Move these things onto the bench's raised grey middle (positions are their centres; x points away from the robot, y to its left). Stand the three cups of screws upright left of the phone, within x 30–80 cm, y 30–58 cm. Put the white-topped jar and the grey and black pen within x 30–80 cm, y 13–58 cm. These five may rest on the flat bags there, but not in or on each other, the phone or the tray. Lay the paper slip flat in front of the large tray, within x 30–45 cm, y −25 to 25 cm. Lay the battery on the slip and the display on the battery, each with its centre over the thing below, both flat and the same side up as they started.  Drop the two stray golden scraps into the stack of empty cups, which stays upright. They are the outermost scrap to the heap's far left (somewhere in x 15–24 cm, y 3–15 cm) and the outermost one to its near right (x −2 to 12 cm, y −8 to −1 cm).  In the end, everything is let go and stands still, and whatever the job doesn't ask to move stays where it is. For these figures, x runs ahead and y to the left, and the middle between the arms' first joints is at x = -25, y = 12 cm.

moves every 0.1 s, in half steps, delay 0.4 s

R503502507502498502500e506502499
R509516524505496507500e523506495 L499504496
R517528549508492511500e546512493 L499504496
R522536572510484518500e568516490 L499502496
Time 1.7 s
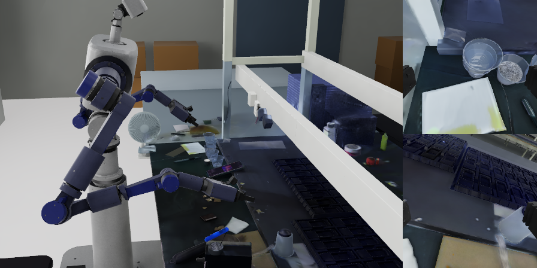C521 R544687593593534514525471407082e397677550 L495690800578562510514498401081e357677786

R523538592511478522500e587516489 L499504496
R516544608510476528500e603512485 L498504498
R507548614506472531500e618506483
R498550613499466532500e628496480
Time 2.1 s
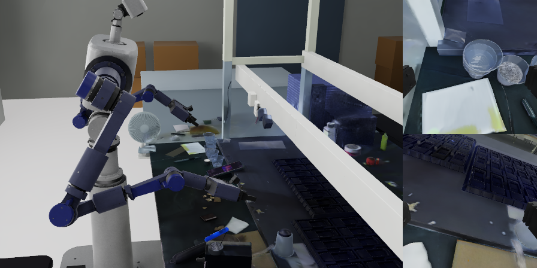C521 R547690601590539521531477408082e404679550 L495689800578562510514498401081e357677786

R485554601491464535500e635484477
R474554577483464536500e637470476
R469556548476466537500e637456474
R464554513470468536500e629444473
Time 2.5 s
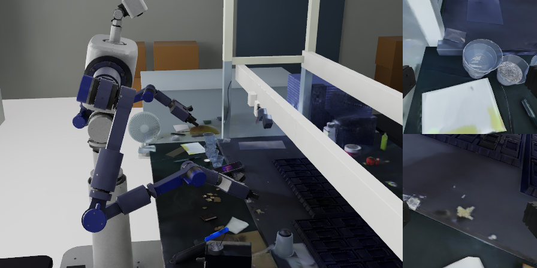C521 R549702629570557543556493417082e430680546 L495689800578562510514498401081e357677786

R467552475463472533500e619434471
R472542441459478530500e610426470
R480532414459484528500e595422470
R487522399460488526500e583420472
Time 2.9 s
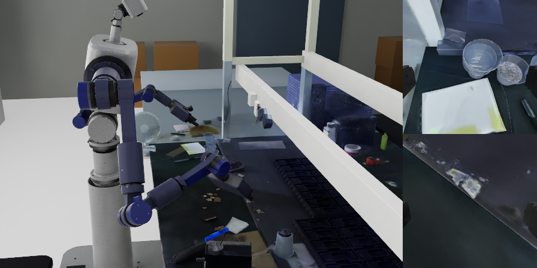C521 R541714641539580547577500436082e457672541 L495689800578562510514498401081e357677786

R494510390460494522500e568424476
R498500393463498519500e554432480
R500494405469500516500e539442482
R505490428478502511500e526456486
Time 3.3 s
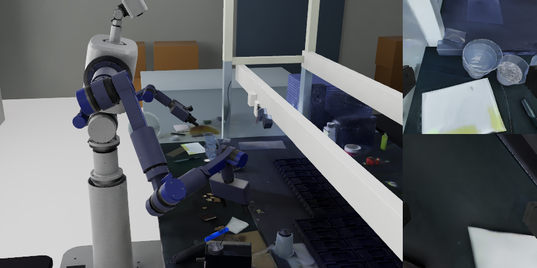C521 R535722626513596524585501448082e478657535 L495689800578562510514498401081e357677786

R502494456487502506500e514474490
R501498478e503490494
R502500488
R501500492
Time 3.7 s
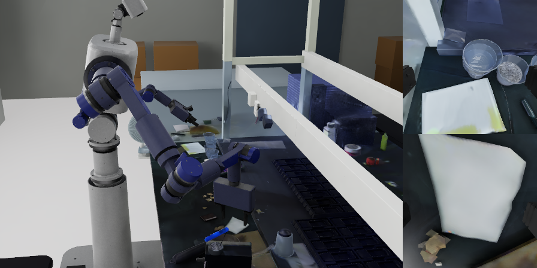C521 R534721610502600505586500450082e487646532 L495689800578562510514498401081e357677786

R503500492
R503502492
R501500496
hold
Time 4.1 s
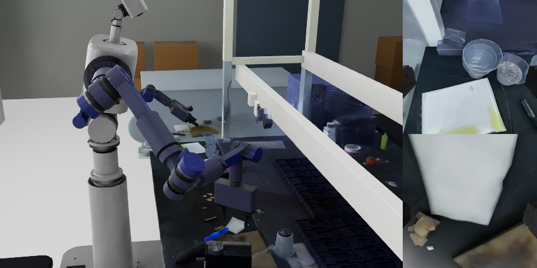C521 R534721606501600501586500450082e488644531 L495689800578562510514498401081e357677786

hold
hold
hold
R500502498500500500460
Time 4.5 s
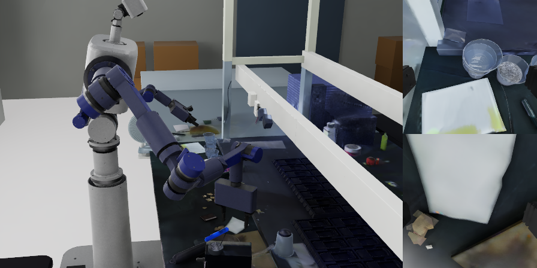C521 R534721606500600501586500449082e488644531 L495689800578562510514498401081e357677786

R500502500500500500460
R500502500500500500461
R500502500502500500477
R500502500500500500490
hold
R500504500
